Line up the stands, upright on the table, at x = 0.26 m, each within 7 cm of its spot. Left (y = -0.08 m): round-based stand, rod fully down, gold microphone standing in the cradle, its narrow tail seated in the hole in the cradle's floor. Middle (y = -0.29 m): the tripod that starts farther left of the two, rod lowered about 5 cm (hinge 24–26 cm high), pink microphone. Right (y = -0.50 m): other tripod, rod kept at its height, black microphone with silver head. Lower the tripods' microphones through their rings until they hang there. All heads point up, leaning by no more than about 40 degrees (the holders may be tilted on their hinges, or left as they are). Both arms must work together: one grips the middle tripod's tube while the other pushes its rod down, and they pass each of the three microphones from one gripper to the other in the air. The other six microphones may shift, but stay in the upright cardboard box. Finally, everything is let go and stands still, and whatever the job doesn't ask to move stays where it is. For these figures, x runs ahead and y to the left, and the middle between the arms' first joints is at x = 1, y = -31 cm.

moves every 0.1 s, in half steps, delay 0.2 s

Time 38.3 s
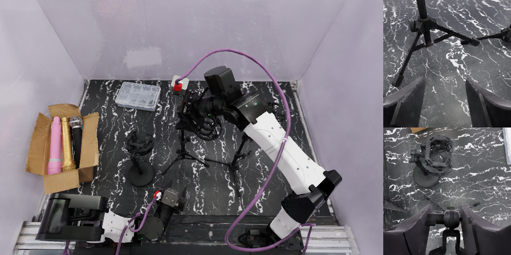C559 R490647343414549513516502599038 L491701312538503592592502462053

R517492409507436510490
R517498415505442512490
R512504433503454512490 L510500529
R507510450501466512490 L521502553
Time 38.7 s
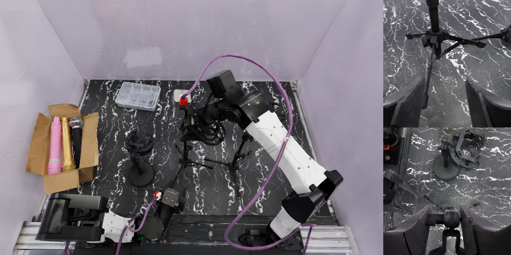C559 R493649333414550490490501599038 L491701312538503592592502462053

R504504462501476510490 L530502566
R502500472501484510490 L538494566
R503498476500490508490 L545484553501506490500
R503504480498492506490 L541480546503506490500
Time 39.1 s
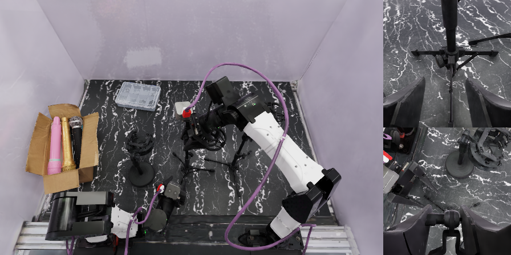C559 R494655328416550479477502597038 L491704319536506593593506464053

R501510484496494502490 L536480540503506490500
R501510488494494502490 L528480528503504490500
R501510488494494500490 L525480525503504490500
R501510488494494500490 L523478523505502490500
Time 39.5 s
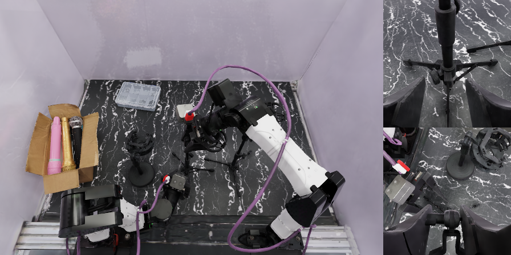C559 R494655327415548479476500597038 L495705325537507593593505463053

R501510488494494498490 L520478527504500492500
R501510488494494498490 L520478529504500492500
R501510488494494498490 L518476529505500490500
R501510490494494498490 L518478531504500492500
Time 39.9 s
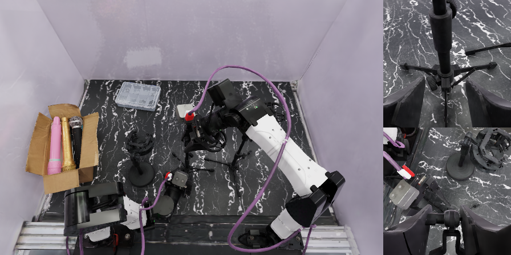C559 R494655327415548479476500597038 L497705327538507592592505462053

R501510490494496498490 L517480525504500492500
R500510492494498498490 L515476519504500492500
R500510496494500498490 L513476515504500492500
R500510496494500498490 L511476513504500492500
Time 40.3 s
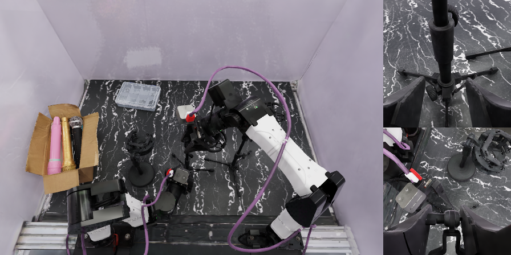C559 R494655326415547477473499596038 L498705329538507592592505462053

R500510496494500498490 L509476513504500492500
R500510496494500498490 L509476513504498492500
R500510496494500498490 L507478512504498492500
R500510496494500498490 L506482508502500492500
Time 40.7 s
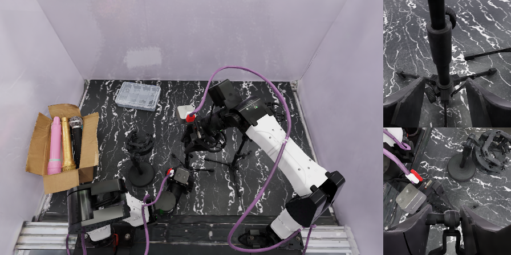C559 R494655326415547477473499596038 L498705329539507592592504461053

R500510496494500498490 L502490504
R500510496494500498490 L500496500
R500510498494500498490
R500508498
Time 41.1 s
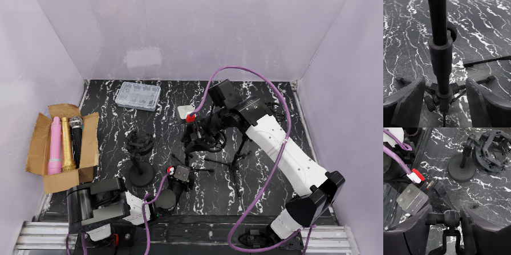C559 R494655326415547477473499596037 L499703331538504592592502462053

R500508500
R502508498496502496490
R502508498496502496490
R504508500496502496490
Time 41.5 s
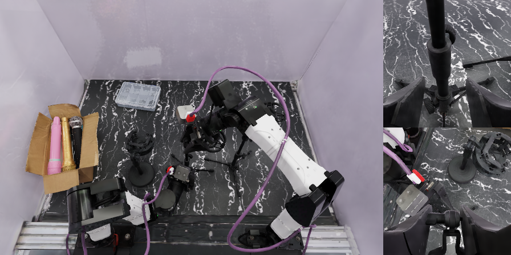C559 R494655326415546476472499596037 L499702331538504592592502461053

R504508500496504496490
R504508500496502496490
R504508498496502496490
R504508498496502496490
R504508500496502496490
R504508498496502494490
R504508498496502496490
R504508498496502496490 L494500502500500502478
R504508500496504496490 L490496503500500502478
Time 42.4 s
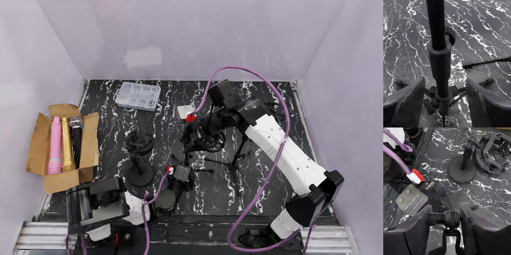C559 R494655326415546476472499596037 L499702331538504592592501461053

R504508500496502496490 L490498503500500502460
R504508500496502496490 L492502504500498502469
R504508498496502494490 L492510504498498506478
R504508498496502494490 L494512504498498506488
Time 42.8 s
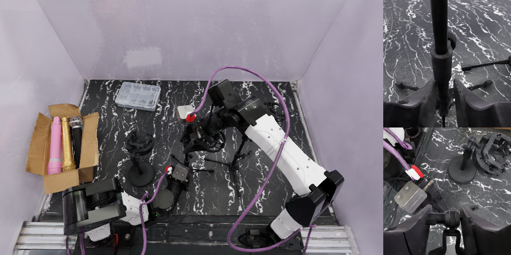C559 R494655326415546476472499596037 L499700331539502592592500461023

R504508500496502496490 L494512504498498506488
R504508500496504496490 L494512504498498506488
R508520500493506488490 L494512504498498506490
R510534503489508479490 L494512504498498506490
R512552503489508479490 L496512504498498506490
R514570503489508479490 L496512504498498506490
R516588503489508479490 L496510502500498506490
R514598503489508479490 L496510502500498506490
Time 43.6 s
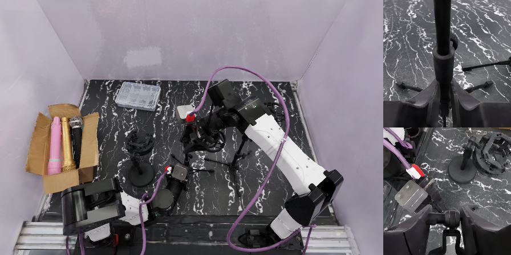C559 R494655326415546475472499596037 L499700331539502592592499461014

R514582503489508479490 L496510502500498506490
R516578503491508481490 L496510502
R516576501489510481490 L498510502
R516576501489510481490 L498510502
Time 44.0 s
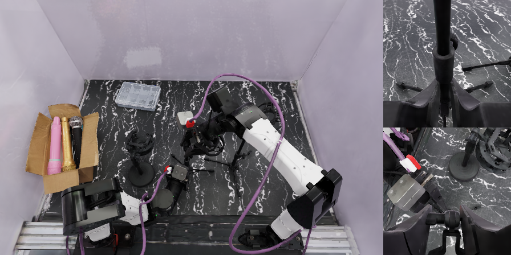C559 R494662326415546475471500596037 L499700331539502592592499461014

R514564501491510481490 L498510502
R516550499489510479490 L498510502
R516542499489510479490 L498510502
R514532501491510483490 L498510502
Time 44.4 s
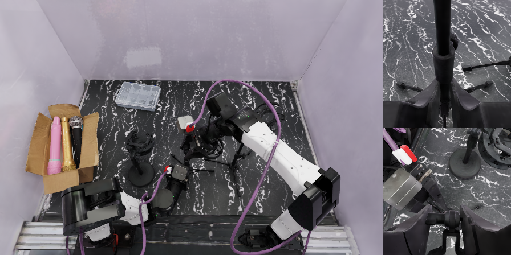C559 R494668326415546475471500596037 L499700331539502592592499461014

R512526501493508486490 L498510500
R510520501493508488490 L498510500
R510520501495508488490 L498510502
R506514500496506492490 L498510500
R504508500498506496490 L498510500
R504508500498506496490 L498510500
R504508500498506496490 L498510500
R504508500498506496490 L498510500
R504508500498504494490 L498510500
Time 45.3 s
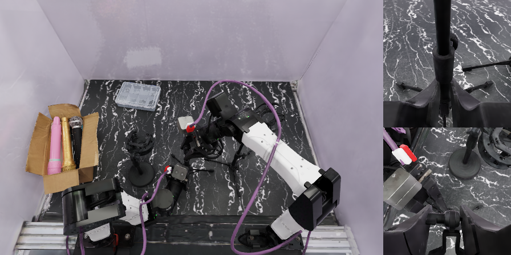C559 R494668326415546475471499596037 L499700331539502592592499461014

R504508500498504494490 L498510500
R504508500498504494490 L498510500
R504508500498504494490 L498510500
R504508500498504494490 L498510500
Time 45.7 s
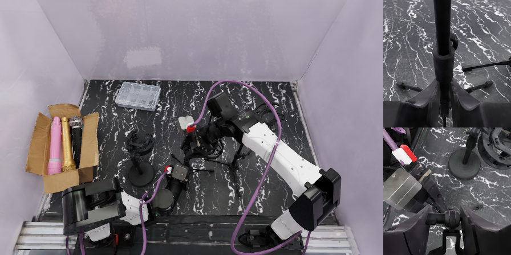C559 R494668326415546475471499596037 L499700331539502592592499461014

R504508500498504494490 L498510500
R504508500498504494490 L498510500
R504508500498504494490 L498510500
R504508500498504494490 L498510500
R504508500498504494490 L498510500
R504508500498504494490 L498510500
R504508500498504494490 L498510500498500506516
R504508500498504494490 L498510500498500506516
R504508500498504494490 L498510500498500506515
R504508500498504494490 L504488496
R504508500498504494490 L508478496505502490500
R504508500498504494490 L508478496505502490500
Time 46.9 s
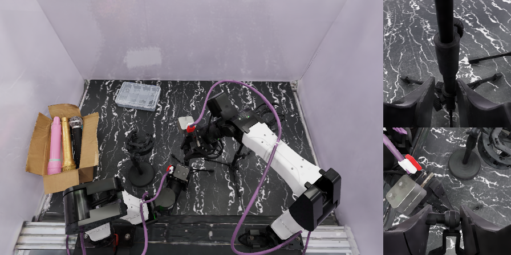C559 R494668326415546475471499596037 L497704332537507592592505462028

R504508500498504494490 L508478496505502490500
R504508500498504494490 L496474470503502490508
R504508500498504494490 L483470443503502490508
R504508500498504494490 L481472447503502490506
R504508500498504494490 L470456456500498492507
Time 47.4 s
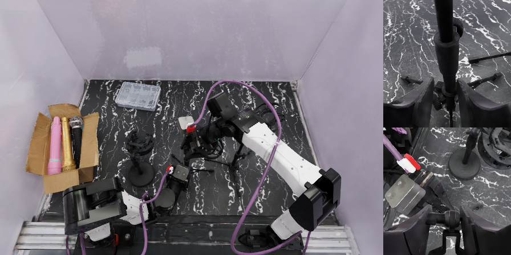C559 R494668326415546475471499596037 L497703330538507592592505461033

R504508500498504494490 L460448470498494498506
R504508500498504494490 L461456474498494502500
R498486500502502502490 L455440485494490506500
R492464500507500510490 L446446501489486515500
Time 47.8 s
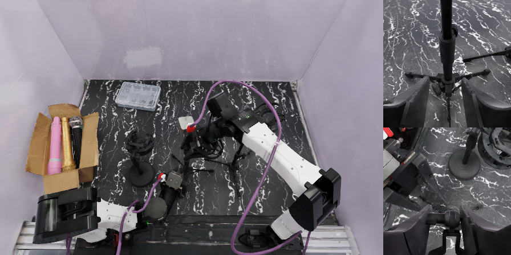C559 R494668326415546475471499596037 L494694323540502592592500460042

R490458499507498512518 L439440519487482517500
R490454499509498515518 L442430527487480511500
R490450497509498517517 L440456537483478519500
R492436504513498515508 L438476540479478523500
